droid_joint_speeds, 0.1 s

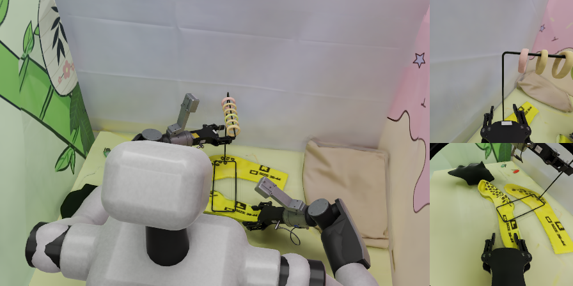R joints 0 43 -18 -97 10 17 53, 384 -131 38, 27 72 -64, 94 -35 0, 53. L joints -33 12 30 -62 -24 17 -32, 622 -18 131, 58 -75 -31, -75 -64 15, 56. Camera -360 -133 1241, 64 10 -76, 15 -99 0

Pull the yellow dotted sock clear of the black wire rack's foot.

[0.01, -0.01, -0.02, 0.05, -0.02, -0.05, -0.01, 0.26, -0.01, 0.00, 0.00, 0.03, 0.00, -0.02, -0.01, 0.21]
